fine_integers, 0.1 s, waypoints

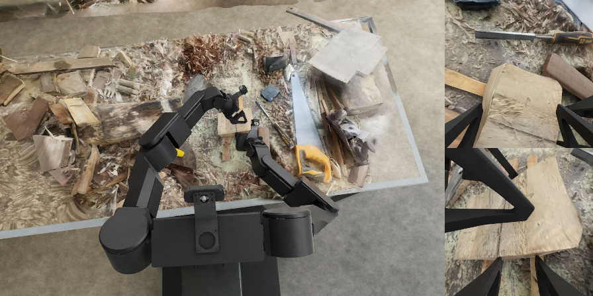R 417 -130 37, 66 32 -68, 3 -92 -40, 38. L 502 -132 59, -14 -60 -78, -85 -33 41, 85. Camera -18 -45 1292, 29 0 -96, -5 -100 -1
41687,-13005,3694,-25624,1637,-9769,3832,50172,-13203,5901,21345,-12835,2657,8492

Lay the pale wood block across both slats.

40625,-13047,3725,-25648,1619,-9718,3834,50795,-13202,5719,21386,-12788,2631,8446
